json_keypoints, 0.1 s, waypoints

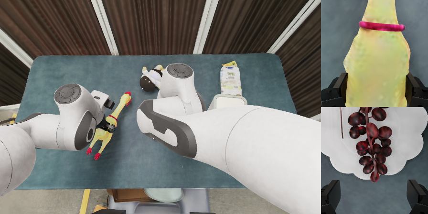R 438 -19 123, -16 14 -98, -68 -73 1, 68. L 429 230 95, 1 0 -100, -36 -93 -1, 54. Camera 215 -24 845, 39 2 -92, 3 -100 -1
{"right": {"points": [457.4, -35.3, 240.1, 468.4, 13.5, 122.5, 408.4, -50.9, 123.1]}, "left": {"points": [427.8, 229.6, 215.0, 415.0, 195.6, 94.8, 442.0, 264.8, 95.3]}}

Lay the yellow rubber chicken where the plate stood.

{"right": {"points": [456.8, -35.9, 239.6, 467.8, 13.2, 122.1, 408.2, -51.4, 122.4]}, "left": {"points": [421.1, 228.5, 222.1, 414.7, 213.2, 102.0, 427.3, 245.1, 102.1]}}
